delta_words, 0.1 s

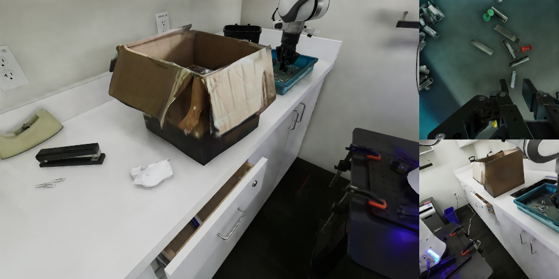R 350 407 1007, 0 100 0, 41 0 -91, 24. Camera 439, -1 64 76, 100 1 0

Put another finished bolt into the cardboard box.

R right 1 up 1 near 2 tipaway 0 close 1
